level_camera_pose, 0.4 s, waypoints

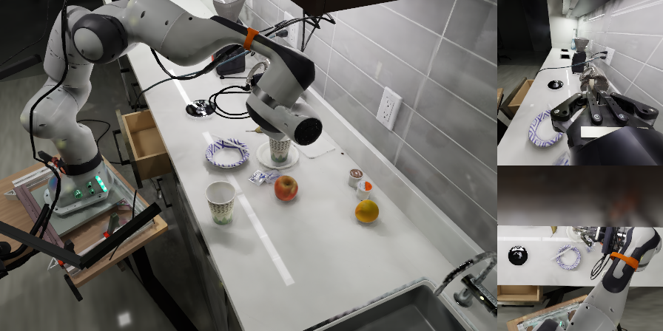R 69 598 968, -18 28 94, 97 -12 22, 11. Camera 876, 0 68 73, 100 0 0
R517649492482528594597488522011

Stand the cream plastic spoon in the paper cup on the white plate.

R526651497485515598599500515000
